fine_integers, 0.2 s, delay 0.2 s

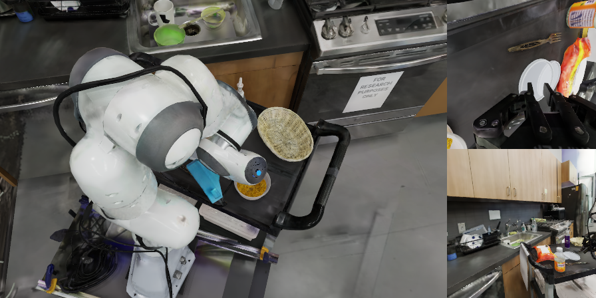R 312 -37 66, 42 54 -73, 38 63 68, 25. Camera -230 -234 1078, 49 12 -86, 24 -97 0
31151,-3694,6605,7599,25865,9838,2469

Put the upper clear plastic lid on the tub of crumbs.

32395,-4250,4126,9953,24235,10731,2493
